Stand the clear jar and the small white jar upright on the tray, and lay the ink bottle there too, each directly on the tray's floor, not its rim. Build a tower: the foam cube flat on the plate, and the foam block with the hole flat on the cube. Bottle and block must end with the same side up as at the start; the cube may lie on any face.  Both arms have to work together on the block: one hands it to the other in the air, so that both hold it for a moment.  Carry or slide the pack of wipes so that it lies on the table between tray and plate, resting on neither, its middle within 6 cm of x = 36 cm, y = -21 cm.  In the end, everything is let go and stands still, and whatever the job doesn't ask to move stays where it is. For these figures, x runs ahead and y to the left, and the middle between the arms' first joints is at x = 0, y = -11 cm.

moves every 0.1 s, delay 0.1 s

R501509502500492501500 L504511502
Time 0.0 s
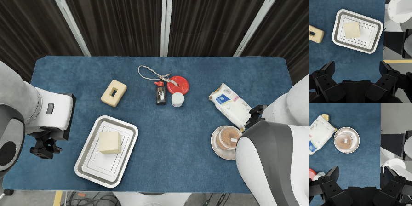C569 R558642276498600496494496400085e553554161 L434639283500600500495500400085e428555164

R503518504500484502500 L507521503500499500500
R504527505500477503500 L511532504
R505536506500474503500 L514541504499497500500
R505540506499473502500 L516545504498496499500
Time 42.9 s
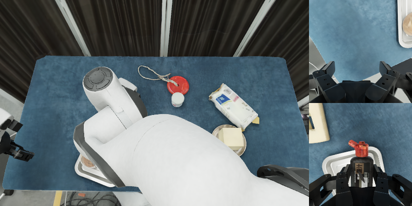C569 R463691304500600499582499443041e524560230 L383681278501600500589500453084e424547195

R489505467501515500490
R496513475501514500490
R501518482500513500490
R504519489500512500490
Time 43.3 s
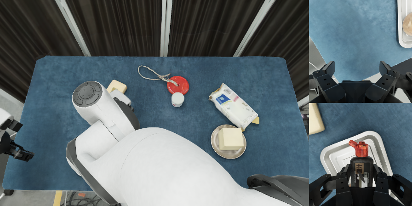C569 R458694296500600499575500434041e522561228 L383681278501600500589500453084e424547195

R504514493500510500490
R503512495500508500490
R502509495500506500490
R502507496500505500490
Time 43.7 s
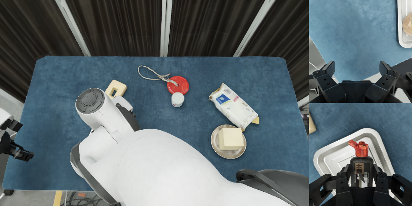C569 R459699295500600499572499430041e520562229 L383681278501600500589500453084e424547195

R502507496500505500490
R501507496500505500490
R501507496500505500490
R501507496500505500490
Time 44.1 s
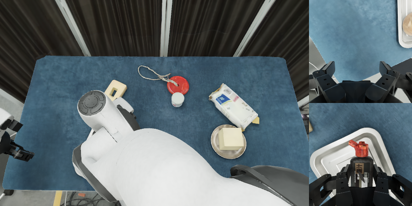C569 R459702295500600499572499430041e519563231 L383681278501600500589500453084e424547195

R501504496500505500490
R500501497500505501490
R500498497500505501490
R500496497500505501490
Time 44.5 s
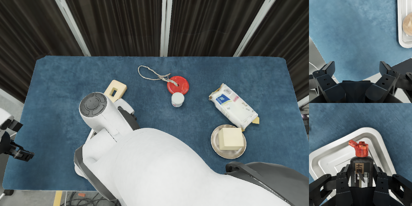C569 R459704295501600499571499430041e518564231 L383681278501600500589500453084e424547195

R500496497500505500490
R500496496500505500490
R500496496500504500490
R500496496
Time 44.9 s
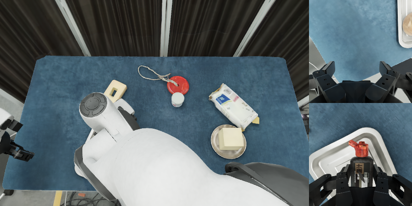C569 R459704295501600499570499428041e518564231 L383681278501600500589500453084e424547195

R501496497
R502496497
R502496498
R503497498
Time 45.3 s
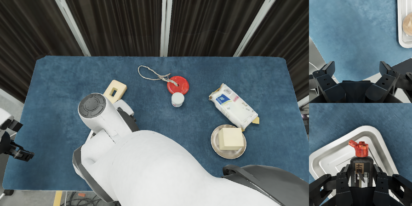C569 R458704295500600500568499427041e517564231 L383681278501600500589500453084e424547195

R503498498
R503499497
R502500498
hold
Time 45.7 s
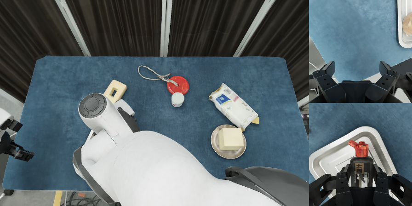C569 R459703294500600500568500427041e518564230 L383681278501600500589500453084e424547195

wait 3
R497508497
R494517494
R494521494
R493525497
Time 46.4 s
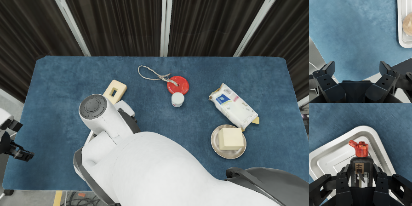C569 R459704293501600499568499427041e518564230 L383681278501600500589500453084e424547195

R493522500
R493517503
R493512504501500501516
R492509505501500502516
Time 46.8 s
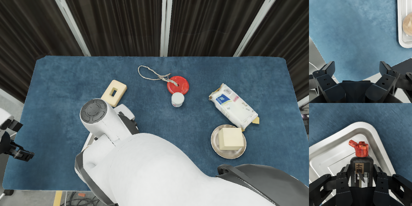C569 R460708292502600498569498427041e516565231 L383681278501600500589500453084e424547195

R492507505501500502516
R492507505501500502512
R494508504
R496507503
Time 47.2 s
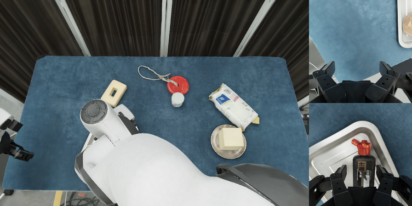C569 R458708292500600499569499427057e516565231 L383681278501600500589500453084e424547195

R497506503
R498503503
R499500503
R500498502
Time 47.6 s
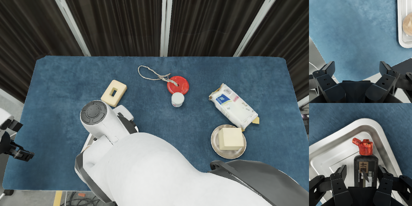C569 R457710293500600499569500427057e515567232 L383681278501600500589500453084e424547195

R501498501
R501491499
R501484498
R502468498
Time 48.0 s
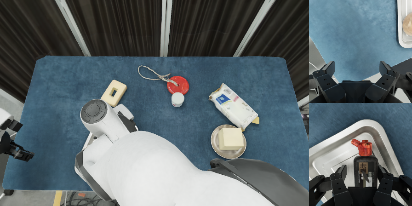C569 R457710293499600500568500427057e515567232 L383681278501600500589500453084e424547195

R503454498
R512447501
R521446505
R532460511499496498500
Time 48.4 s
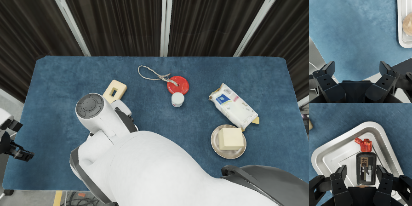C569 R456701295498600500568501427057e518564230 L383681278501600500589500453084e424547195

R540475514499493498500
R544490514499491498500
R545499513499490497500
R544501511499490497500
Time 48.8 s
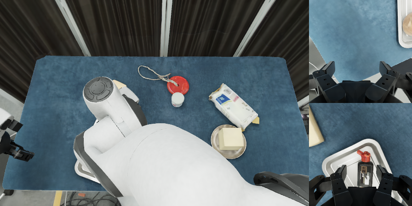C569 R464693302498600500571501430057e524560229 L383681278501600500589500453084e424547195

R541500511500490498500
R539499512500490498500
R539499513500490499500
R539499514500489499500
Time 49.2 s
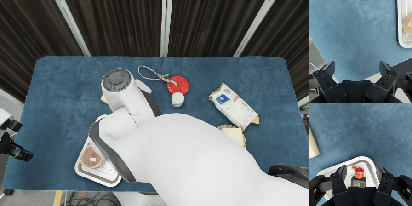C569 R474694308499600499577500436057e527560231 L383681278501600500589500453084e424547195

R539499515500489499500
R538500515500490499516
R537500515500490499516
R536501515500490499515
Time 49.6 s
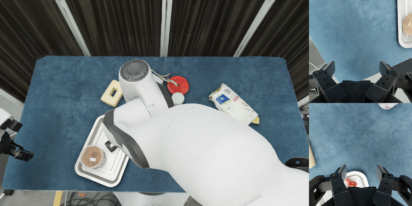C569 R484695314500600499582500443064e530560233 L383681278501600500589500453084e424547195

R535502515500490499500
R535503516500490499500
R534503518500490500500
R534504519500490500500
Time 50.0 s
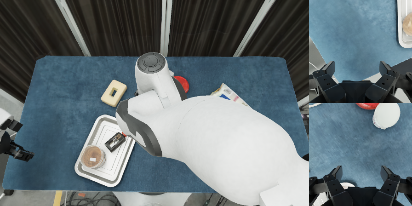C569 R494695319500600500587500450073e533560235 L383681278501600500589500453084e424547195

R533504521500490500500
R532505522500490499500
R531505522500490499500
R529505521500491499500
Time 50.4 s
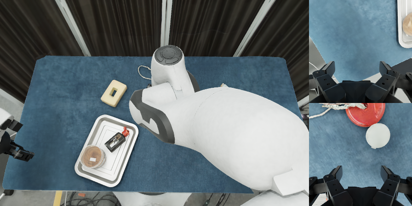C569 R506695326500600500591500459073e536561238 L383681278501600500589500453084e424547195

R526504518499491499500
R522503515499492499500
R515502509499494500500
R512502506499495500500
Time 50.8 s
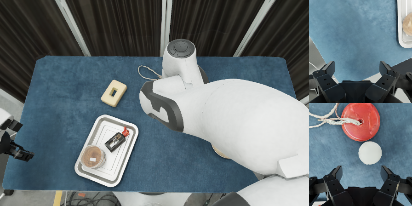C569 R512696331500600501593500464073e537562241 L383681278501600500589500453084e424547195

R510501504499496499500
R509501504499496499500
R509501505499496499500
R511501505498496499500
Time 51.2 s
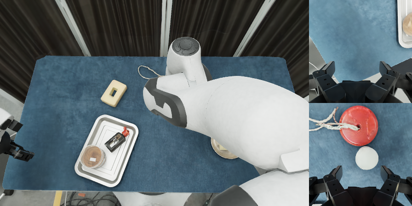C569 R515697333500600501594501467073e538563242 L383681278501600500589500453084e424547195

R512501505498496499500
R512501504498496499500
R509501502498496499500
R506501500498497499500
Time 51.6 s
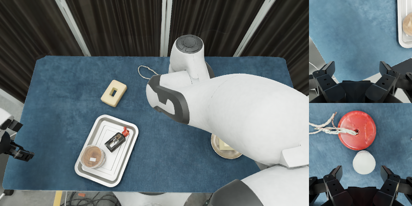C569 R517697336500600501595501469073e539564243 L383681278501600500589500453084e424547195

R503500498498498499500
R502500497
R502500497
R502500497
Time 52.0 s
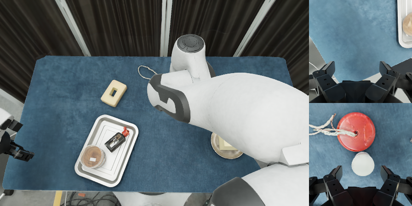C569 R518697336500600501595501470073e539564244 L383681278501600500589500453084e424547195

R502499498
R502499499
hold
hold
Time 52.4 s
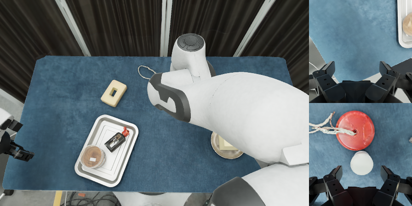C569 R518697335500600499596500471073e539564244 L383681278501600500589500453084e424547195

hold
hold
hold
hold
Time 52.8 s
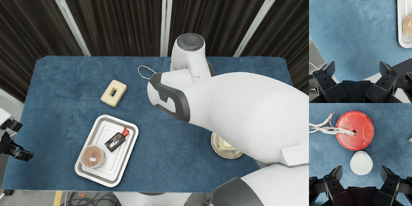C569 R518697335501600499596499471073e538564244 L383681278501600500589500453084e424547195

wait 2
R500510500
R500519500
R500518500
R500522502
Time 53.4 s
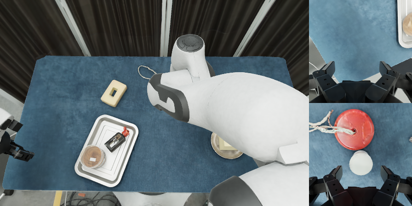C569 R518699335501600498596499471073e538565244 L383681278501600500589500453084e424547195

R499521504
R498519505
R498514506
R497512506
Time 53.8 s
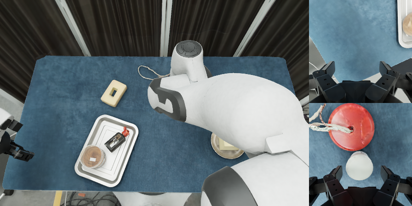C569 R519705334501600498596498470073e537567247 L383681278501600500589500453084e424547195

R497510505
R497510505
R497510505
R497511504
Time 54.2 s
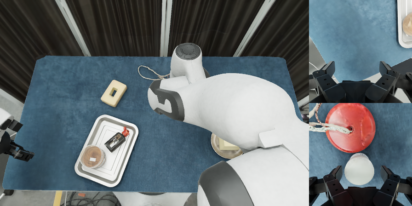C569 R519708334502600498595498470073e536569249 L383681278501600500589500453084e424547195

R497511505
R496508504
R496505505
R496502505
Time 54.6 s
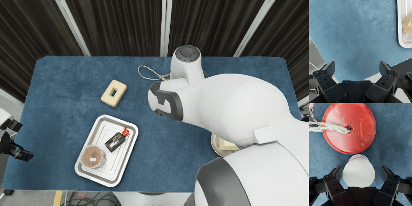C569 R519710334502600497595498470073e536570250 L383681278501600500589500453084e424547195

R496501505502499502500
R496500504502499502460
R496500504502499502460
R497501503502499501460
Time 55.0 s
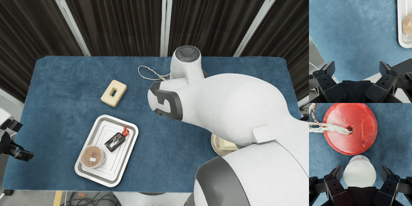C569 R519710335501600498596498471058e536570250 L383681278501600500589500453084e424547195

R499501501501500501460
R501501500500500501460
R502500500500500500460
R502500500500500500460
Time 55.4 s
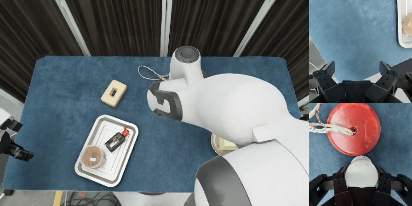C569 R518711335500600499596500471047e536571251 L383681278501600500589500453084e424547195

hold
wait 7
R495485496
R489469494500498500490
R479466489500495500490
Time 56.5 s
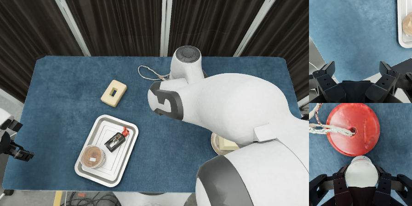C569 R518710336500600499596500471047e536570250 L383681278501600500589500453084e424547195

R470464483500492499490
R465470478499489499490
R465478474499488498490
R467484472499487498490
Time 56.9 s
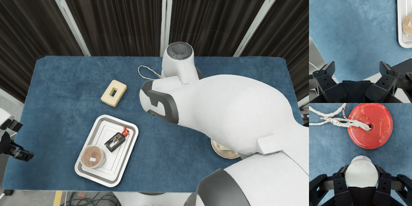C569 R509703334499600501598501478047e535567247 L383681278501600500589500453084e424547195

R470487473499487498490
R471487474499487498490
R471486476499487498490
R471485476499487498490
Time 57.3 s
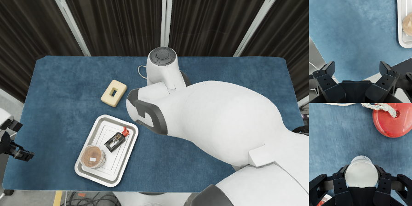C569 R498702329498600500600502491047e533566244 L383681278501600500589500453084e424547195

R470485476499488498490
R470485476500488497490
R471485476500487497490
R471485476500487497490
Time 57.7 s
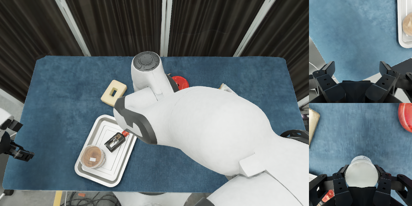C569 R487701324498600500600502503047e530565242 L383681278501600500589500453084e424547195

R471486476499487498490
R471487477499487498490
R471487479500487497490
R471488480500488497490
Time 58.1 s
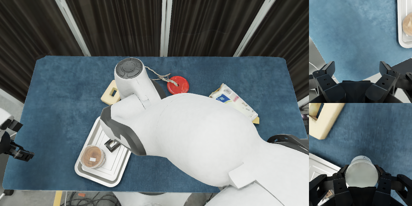C569 R476700317498600500599502515047e528565240 L383681278501600500589500453084e424547195

R469489481500488497490
R468490482500487497490
R468491483500487497490
R468492484500487497490
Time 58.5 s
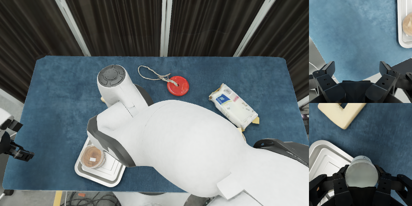C569 R466699312498600500596502527047e525565238 L383681278501600500589500453084e424547195

R467494485500487497490
R467496486500487497490
R466498487500488497490
R476499492500491497490
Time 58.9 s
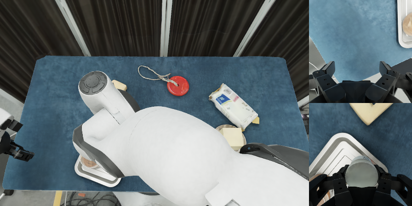C569 R456697306498600500592502539047e523565237 L383681278501600500589500453084e424547195

R479502493500492497490
R482504495500492497490
R483505495500492497490
R487504497500494497490
